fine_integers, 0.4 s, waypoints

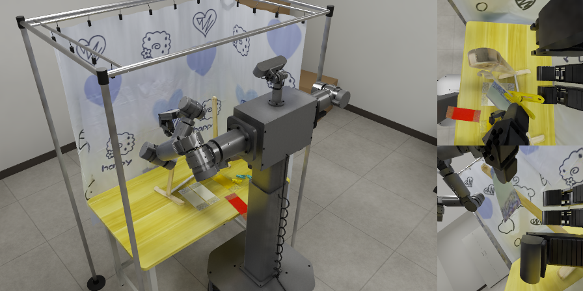R 440 59 207, -11 84 52, -29 -53 79, 54, tips -59 -60 141, -72 -121 139, -49 -140 138, -6 -90 64. L 485 169 411, -30 -16 -94, 81 49 -34, 27, tips -57 90 121, -59 122 118, -36 145 125, -11 105 32. Camera -910 1076 1458, 63 -53 -56, -65 -76 0
44004,5942,20710,-3592,13934,25577,5364,-5928,-5997,14089,-7234,-12129,13907,-4851,-13988,13774,-563,-9032,6434,48474,16859,41148,-14438,-25452,4322,2745,-5722,8996,12112,-5926,12226,11821,-3557,14543,12477,-1121,10495,3205

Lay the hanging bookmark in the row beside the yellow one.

44292,6689,20990,-3977,13996,25496,5572,-5926,-6028,14071,-7229,-12121,13903,-4847,-13981,13771,-569,-9017,6384,48465,16873,41146,-14432,-25456,4316,2967,-5720,9031,12074,-5924,12220,11818,-3542,14504,12463,-1115,10494,3221
